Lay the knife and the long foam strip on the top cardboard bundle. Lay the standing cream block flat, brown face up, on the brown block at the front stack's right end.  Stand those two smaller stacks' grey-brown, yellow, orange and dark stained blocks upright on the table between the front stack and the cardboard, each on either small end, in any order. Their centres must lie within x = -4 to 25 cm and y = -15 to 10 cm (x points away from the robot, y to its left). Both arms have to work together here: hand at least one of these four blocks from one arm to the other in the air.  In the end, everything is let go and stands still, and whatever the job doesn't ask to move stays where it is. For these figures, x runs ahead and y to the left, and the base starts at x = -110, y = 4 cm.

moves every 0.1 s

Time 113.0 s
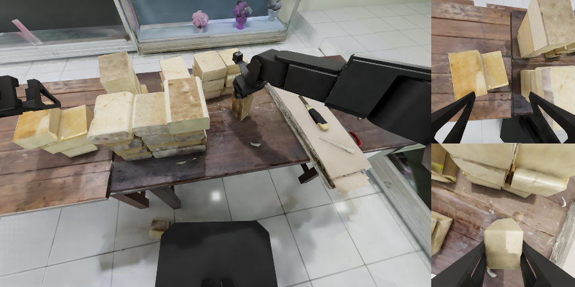C560 R525612371479593530583501556047e590543306 L386582324499588547598491519095e364511234

L461511496493488503500
L475508497495492502500
L480506498497494501505
L484507498496496501505
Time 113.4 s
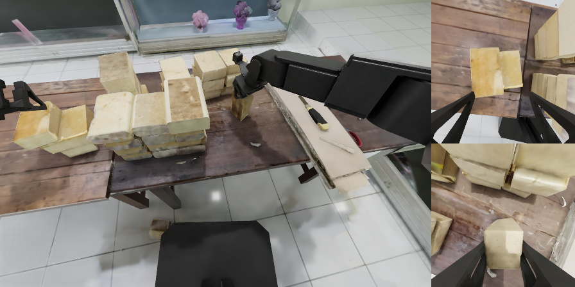C560 R525612371479593530583501556047e590544306 L376584322492591541595494531098e364511234

L482507498496495501500
L485506499497496501500
L488505498497496501500e500506501
L490504499498497501500e500506500
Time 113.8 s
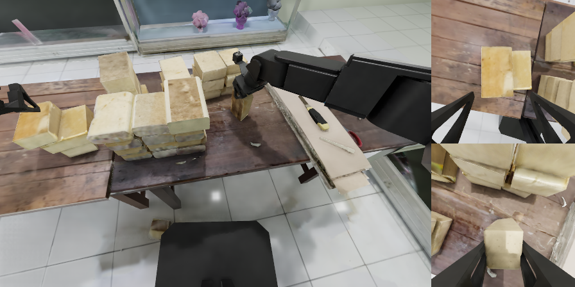C560 R525612371479593530583501556047e590544306 L370586322488592537593498536099e364512235

L493505499499498500500
L493503499498498500500
L492504499498498500500
L493503500499498501500
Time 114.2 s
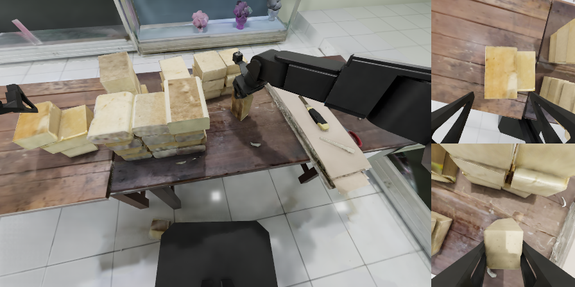C560 R525612371479593530583501556047e590544306 L367587322487593535592499539099e364513235

L495503499
L499502499
L500502499
L500503499
L500502499
L500502499
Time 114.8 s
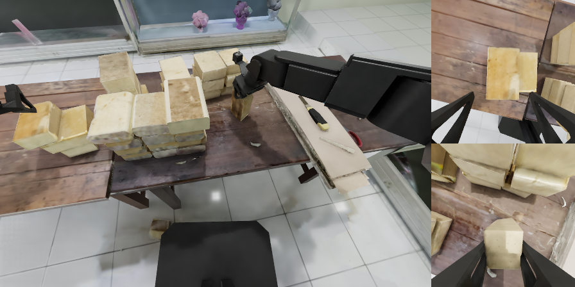C560 R525612371479593530583501556047e590544306 L367587322486593534592499540099e364514235

L500502499
hold
hold
hold
hold
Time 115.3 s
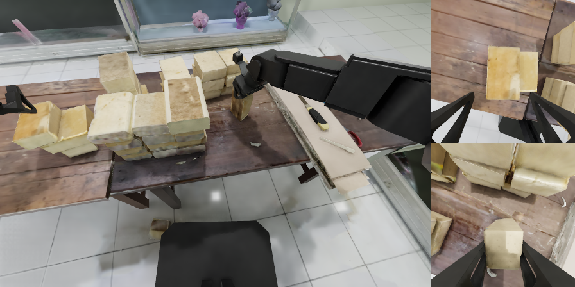C560 R525612371479593530583501556047e590544306 L367588321486593534592500540099e364514236

R500500500500500500524 L497509509
R500500500500500500524 L494519519500502500500
R500488500500500500515 L494526516
R500477500 L494527506
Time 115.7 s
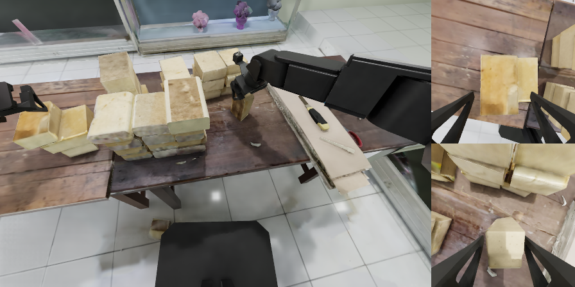C560 R525612370480594529584500555070e590543306 L366594328487592536593499537099e365517241

R498469501 L495518497
R497464503503499501500 L496508496
R501467504503500502500
R503478503
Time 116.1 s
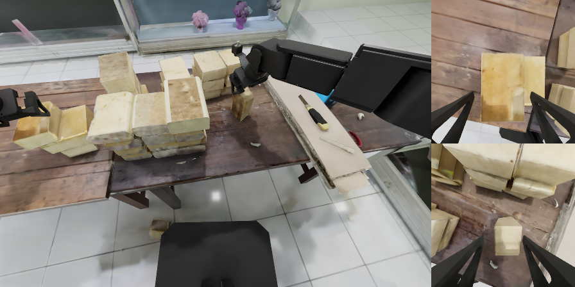C560 R524604370480593530583499556070e591540307 L365597327486593535593500538099e365519242

R503482502
R502481502
R501479503
R502479504
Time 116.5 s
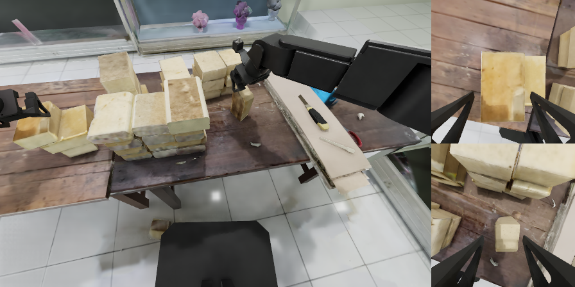C560 R524601370480593530583500556070e591539307 L365598327486593534593500538099e365519242

R502481502
R502481502
R502480503
R502483503
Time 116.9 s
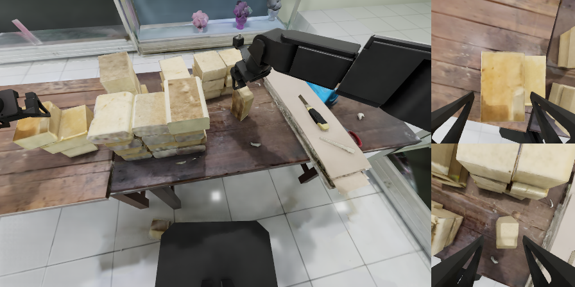C560 R524599370480593530583500556070e592537307 L365598327486593534593500538099e365519242

R502486503
R502489502
R502489502
R502489502
R502489502
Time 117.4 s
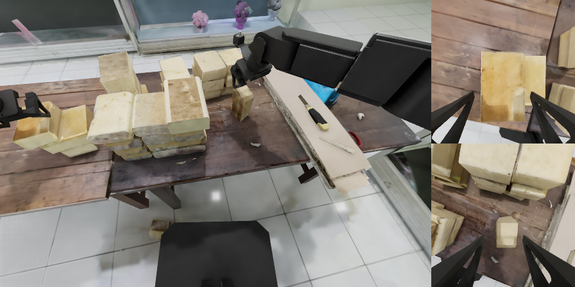C560 R524598370480593530583500556070e592537307 L365598327486593534593500538099e365519242

R502491502
R501495501
hold
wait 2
L500506500
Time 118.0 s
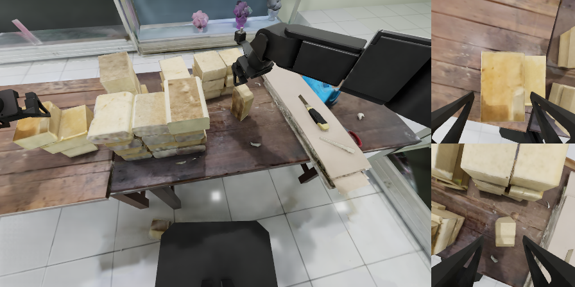C560 R524596371479593531583500556070e593536307 L365598327486593534593500538099e365519242

L500513500
L501517499
L503519497
L503516498
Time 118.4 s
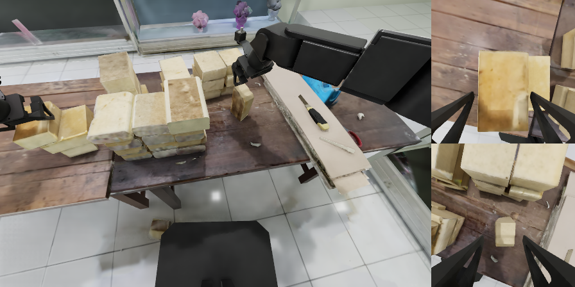C560 R524596371479593531583500556070e593536307 L364601327486592535592500538099e365520243

L501510498
L502509498
L502510499
L503513498
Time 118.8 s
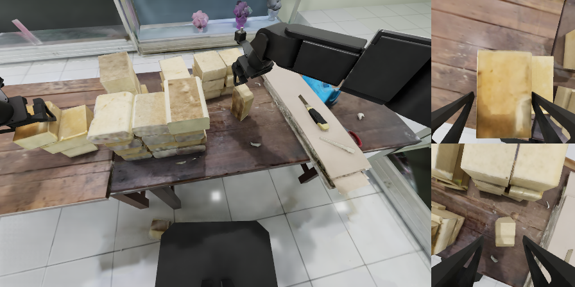C560 R524596371479593531583500556070e593536307 L364604328486592536592500538099e366521244

L503514498
L503511497
L502507498499500499495
L502505498499500499495
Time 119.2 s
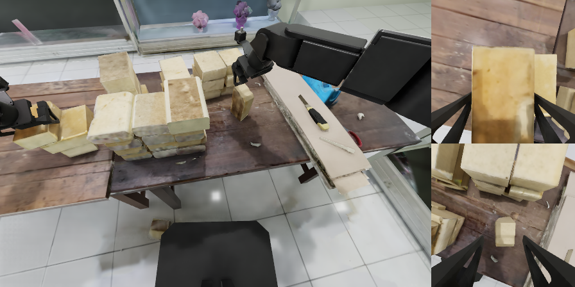C560 R524596371479593531583500556070e593536307 L364606328486593535592499538096e366522245

L501504498499500500495
L502504498499500500495
L503504498499500500495
L502503499499500500495
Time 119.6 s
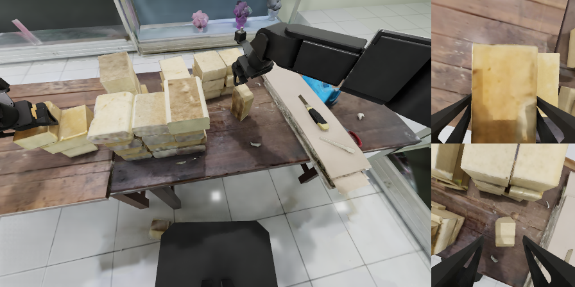C560 R524596371479593531583500556070e593536307 L364607327486593534592499539089e366522245

L502501500500501500495
L501500500500500500495
L500500500500500500495
L500499500500500500495
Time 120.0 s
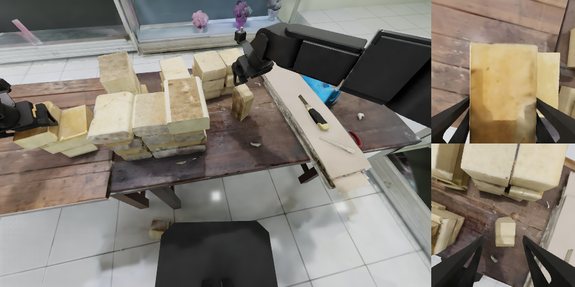C560 R524596371479593531583500556070e593536307 L365607327486593534592499539082e366522245

L501499500500500500495
L501499500500500500495
L500500500500500500495
L499500500500500500495
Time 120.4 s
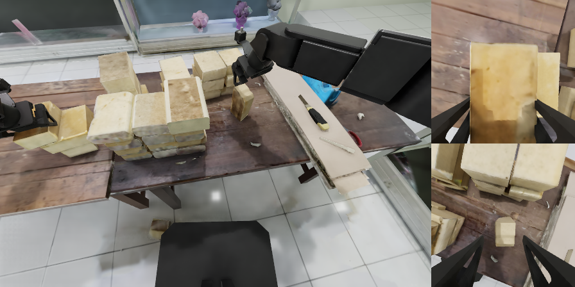C560 R524596371479593531583500556070e593536307 L365607327486593534592500539078e366522245

L500500500500500500508
hold
hold
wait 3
L500485500
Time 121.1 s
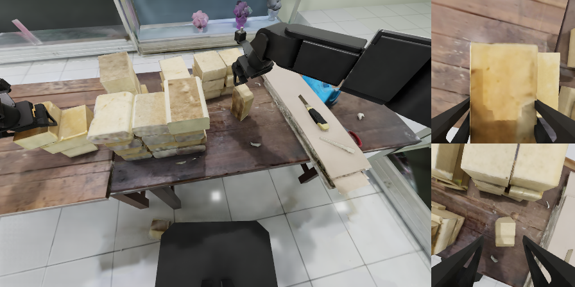C560 R524596371479593531583500556070e593536307 L365607327486593534592500539078e366522245

L500470500
L501463502
L501454507505501501500
L506453507504502500500
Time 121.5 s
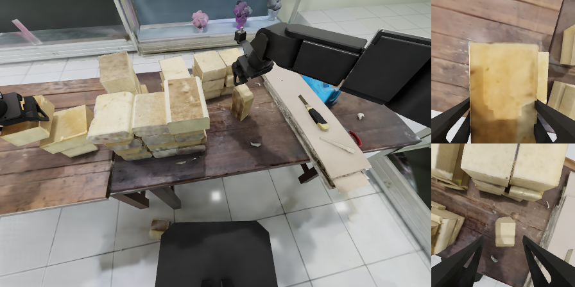C560 R524596371479593531583500556070e593536307 L366598325487594531593500538078e365519242

L509459507504502499500
L518465508508506499500
L527471505509509498500
L533472503509511497500
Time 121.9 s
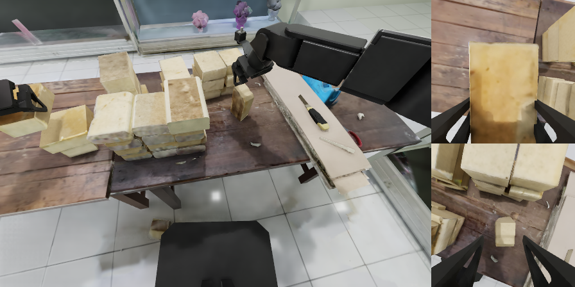C560 R524596371479593531583500556070e593536307 L374589327492592538596496529078e364516239

L535472505509511497500
L535473504509511497500
L536474504509511497500
L523479503507507498500
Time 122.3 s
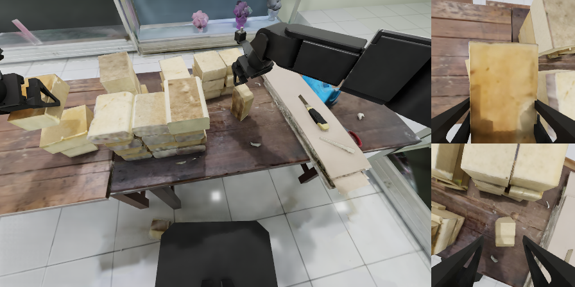C560 R524596371479593531583500556070e593536307 L388583328502588547598490515078e364514237

L523479504507507498500
L527476504508508497500
L534473504509511497500
L523478503507507498500
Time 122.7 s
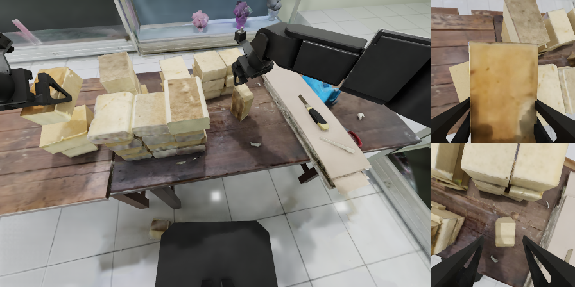C560 R524596371479593531583500556070e593536307 L399578328512585552599485502078e364514236

L522479503507507498500
L528477504509509498500
L535474505510510497500
L525479504507507498500
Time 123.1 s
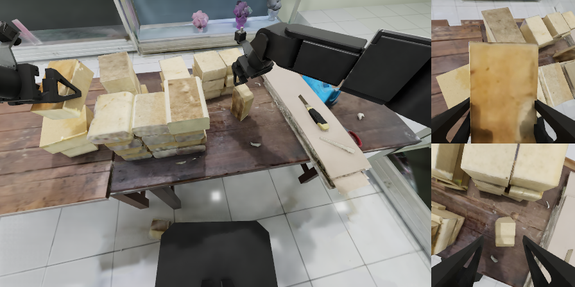C560 R524596371479593531583500556070e593536307 L409574328519580557598483491078e364514236

L525479504507508498500
L532477505508510497500
L539474505509511497500e501509506
L528479504507508498500e500508504
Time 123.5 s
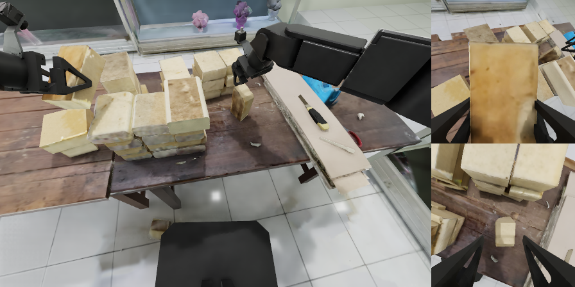C560 R524596371479593531583500556070e593536307 L420566331529573562596481478078e364516238

L528487500505508497500
L530488499505509497500
L538484500507512497500
L527485501506508498500
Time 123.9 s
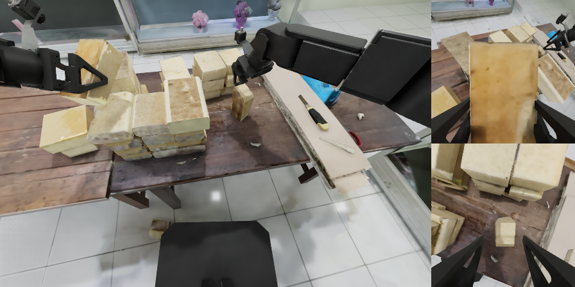C560 R524596371479593531583500556070e593536307 L431564330539569561591479465078e365519242

L525485501506507498500
L531481502508509497500
L540478503509512497500
L527481503507508498500
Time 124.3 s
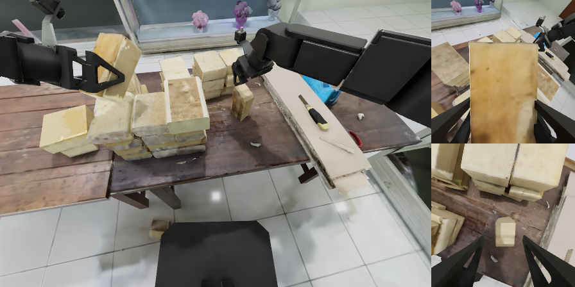C560 R524596371479593531583500556070e594536306 L443561331548564560586479453078e366522246

R506488493498501503500 L524482503507507498500
R511476486496502506500 L529483503508509497500
R516466486498502508500 L537481502509511496500
R509474491499501506500 L527484502507508498500e506512514
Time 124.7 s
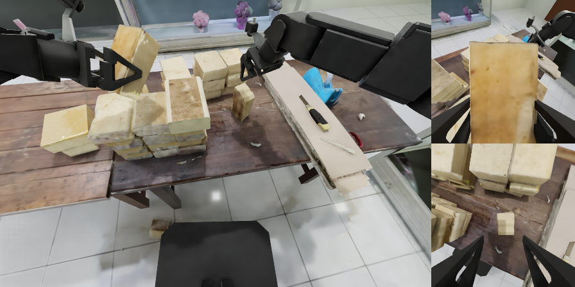C560 R529587366473592527584509553070e601533303 L454557331557557559579480442078e368526253

R507477488498501506500 L526485502507507498500e507513515
R508475484497502507500 L532488502507508497500
R513468484498502508500 L540495498506510497500
R510477490499501505500 L528496498504507498500
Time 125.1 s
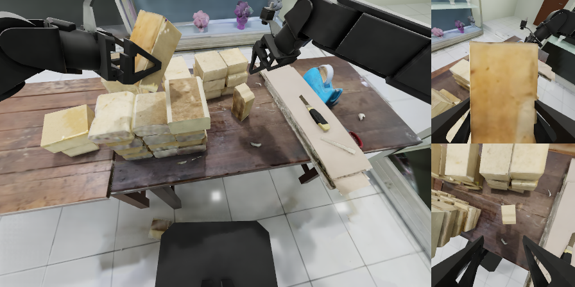C560 R534578361465591524585520549070e609531298 L466554333565549557572483433078e372531260

R508477490499502505500 L527498497504507498500
R508474484496502507500 L532497499506508498500
R513467483497502508500 L540497499505510497500
R511476491499502505500 L527497500503507498500
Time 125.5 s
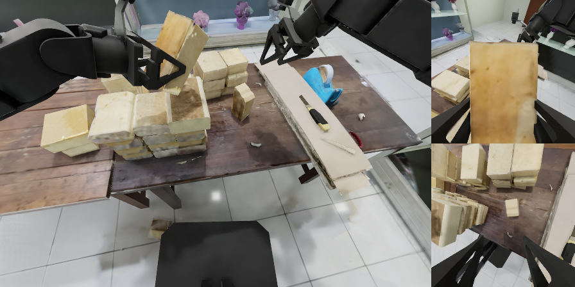C560 R538568356458588521584530545070e615529293 L479553331573544552563485424078e377536268

R509477490499501505500 L523498504504506499500
R508475485497502507500 L527499505506506499500e516515519
R514468484498503508500 L536498504506508497500e522519524
R510476490499501505500 L527498501504506497500
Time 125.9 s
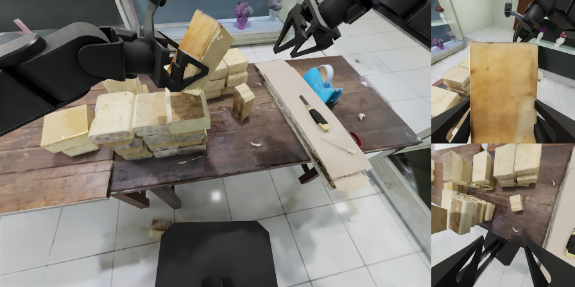C560 R542558350450585518582539541070e621526287 L492553331580538547554490416078e383541276

R507477490498502506500 L523501504503505498500
R504474485495503509500e511488488 L528502504505507498500
R507468484497504510500e515486483 L537502504505508498500
R508478491499503505500 L525501503503505499500
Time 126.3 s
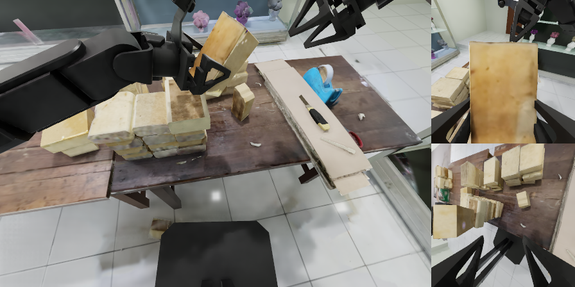C560 R545547345441579515579551534070e626522283 L503554331585533540545493411078e391546283

R497482489499501503500 L523499504504505499500
R488478485498501504500 L528498505506507498500
R485470483500499505500 L535498506506508498500
R489477488501499503500 L525496506505505499500e521507515
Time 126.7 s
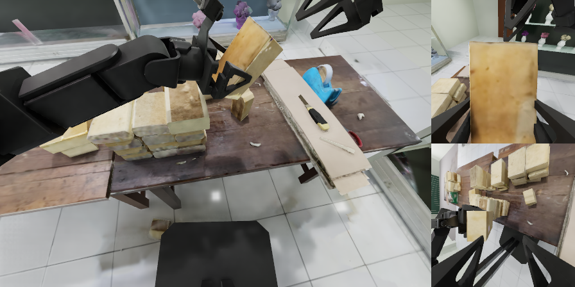C560 R542539340437577514576557531070e627520282 L515556331590529533535497407078e398549289

R486487492500500502509 L508494507503501500500e508502506
R481492492499500503509 L499494507
R478492493500499502505 L497497505
R478493493500498502500 L497497505
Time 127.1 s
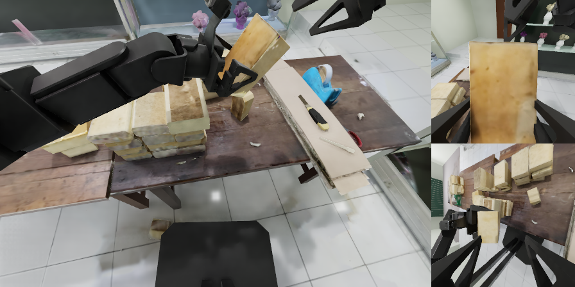C560 R538536337436575515576559528078e626520283 L517555332590528533535498406078e400550290

R482493494500498502500 L497496504
R487494496 L497496504
R487495497 L498497504
R486495497500498502500e491508510 L498498503
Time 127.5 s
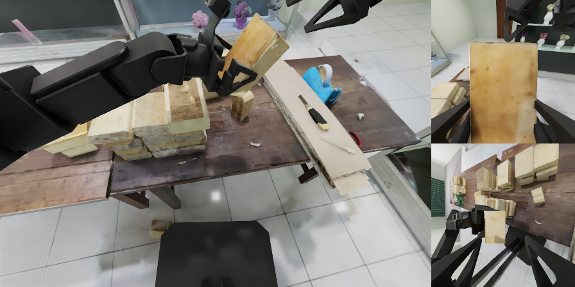C560 R535534336435574515575560528078e624520285 L517555332590528533535498406078e400550290

R486496496e491510510 L498498502
R487498497 L499498501
R490505496 L499498501
R493505498 L499498501
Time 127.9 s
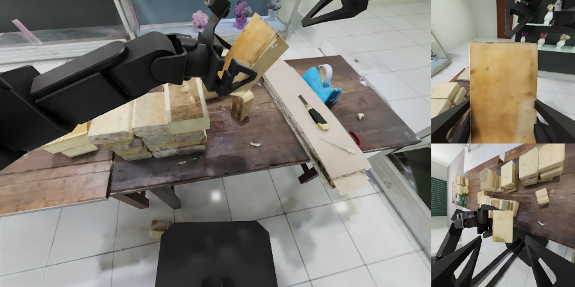C560 R532531335434573515574561528078e622521287 L516555332590528533535498406078e400550290

R494504499 L499498501
R495504499 L499498501
R495504500
R495504499
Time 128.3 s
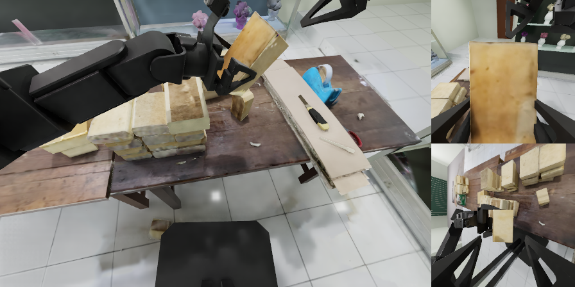C560 R532531335433573514574561529078e622521287 L516555332590528533535499406078e400550290

R496504500
R498503500
hold
hold
R491510500499501501500
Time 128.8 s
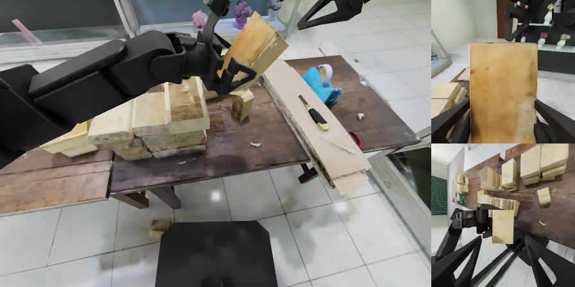C560 R531533335433573514574562528078e621522288 L516554332590528533535499406078e400550290

R484518500
R484518497
R488513498
R491512502e492513507
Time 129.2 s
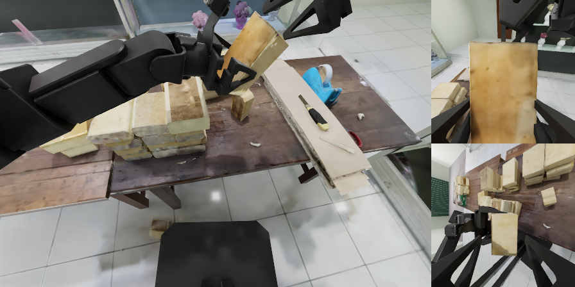C560 R526538336433573515573562528078e618526291 L516554332590528533535499406078e400550290

R489514500e490515507
R490509497
R495503500
R497503502
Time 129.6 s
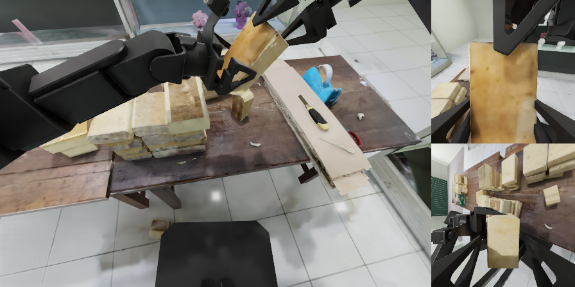C560 R523542336433573514573562528078e616530293 L516554332590528533535499406078e400550290

R495505501
R494507501
R495507501
R495507501
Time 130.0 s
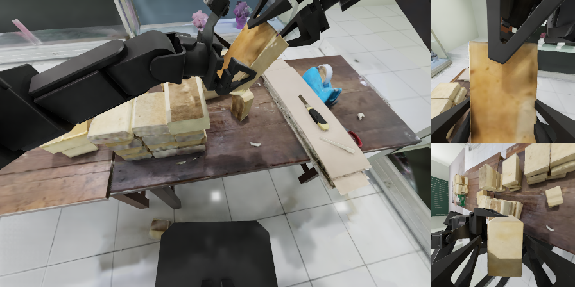C560 R520543336432572514573563528078e615531293 L516554332590528533535499406078e400550290

R497506501
R499505501499500500495
R500504501499501500495
R501503501499501499495
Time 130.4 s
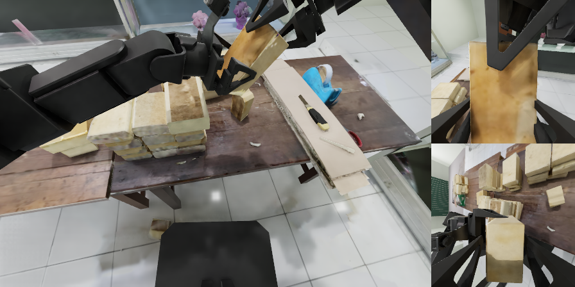C560 R520544336432572514573563528072e614532294 L516554332590528533535499406078e400550290

R500501501499500499495
R500501501500500500495
R500500501500500500495
R501500500500500500495
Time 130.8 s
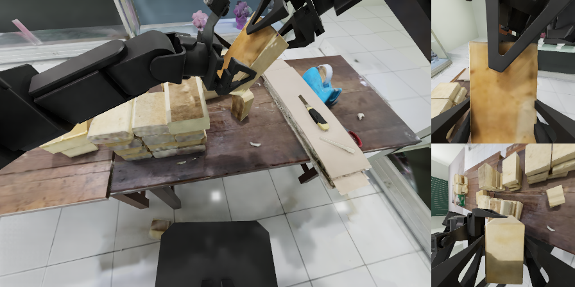C560 R520544336432572514573563528065e614532294 L516554332590528533535499406078e400550290

R501500501500500500495
R501500500500500500495
R501500501500501500495
R501500501500500500495
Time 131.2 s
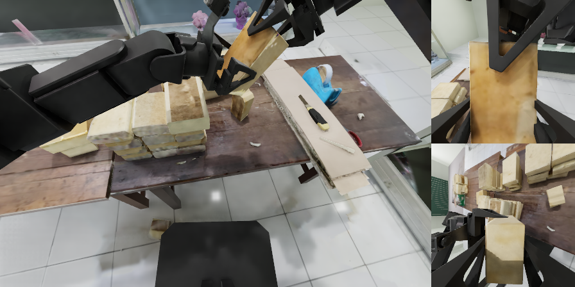C560 R520544336432572514573563528057e614532294 L516554332590528533535499406078e400550290

R500500500500500500495
R501500501500501500495
R501500500500500500495
R500499500500500500495
